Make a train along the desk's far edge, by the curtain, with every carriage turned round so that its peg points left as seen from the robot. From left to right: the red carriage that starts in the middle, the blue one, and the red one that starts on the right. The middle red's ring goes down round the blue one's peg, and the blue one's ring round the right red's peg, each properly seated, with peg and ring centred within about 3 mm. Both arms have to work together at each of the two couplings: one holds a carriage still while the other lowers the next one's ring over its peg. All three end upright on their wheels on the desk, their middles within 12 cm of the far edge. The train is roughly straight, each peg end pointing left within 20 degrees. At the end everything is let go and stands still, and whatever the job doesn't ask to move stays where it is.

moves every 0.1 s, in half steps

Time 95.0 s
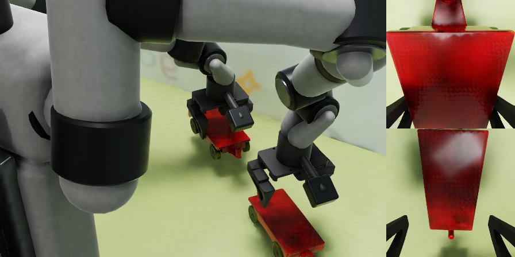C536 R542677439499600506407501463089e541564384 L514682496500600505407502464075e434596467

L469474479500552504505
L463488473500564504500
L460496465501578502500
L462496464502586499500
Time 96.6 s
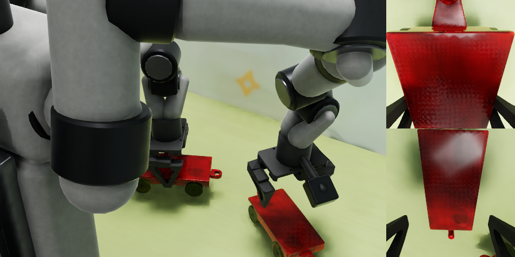C536 R542677439499600506407501463089e541564384 L490687467504600500510500600075e425588470

L505530497
L504526495e520496495
L501516495e519488496
L504500500
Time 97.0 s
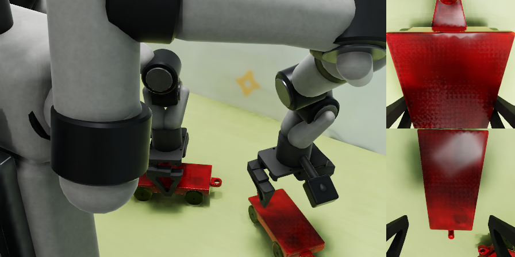C536 R542677439499600506407501463089e541564384 L490692467504600500511500599075e428589469

L504498500
hold
hold
hold
hold
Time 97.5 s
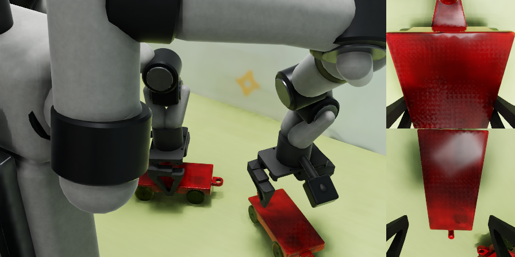C536 R542677439499600506407501463089e541564384 L490692467505600500510500599075e428589469

hold
hold
L500500500500500500516
L500500500500500500515
L500492500500500500511
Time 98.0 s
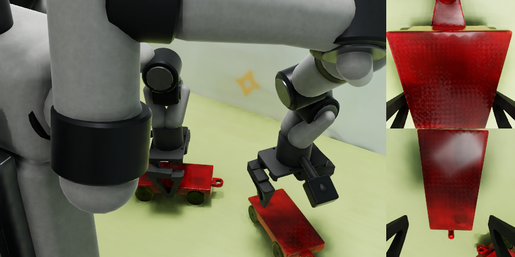C536 R542677439499600506407501463089e541564384 L490692467505600500510500599088e428588469

L500484500
L499462503
L495444503501496502500e491454505
R500500500498508501500 L491438512502484503500e485452507
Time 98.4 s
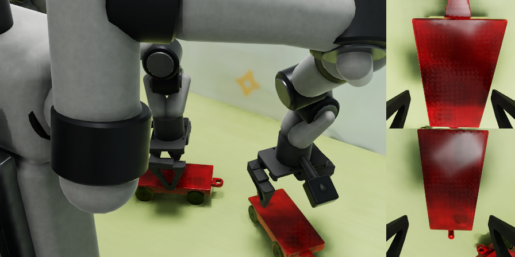C536 R542677439499600506407501463089e541564384 L491686465506600497509502600089e428584469

R499500498498514501500 L487440522502476503500
R501502497496528500500 L478464522499460505500
R502502499496542500500 L471484522500450507500
R504506491492556502500 L467496522497438507500
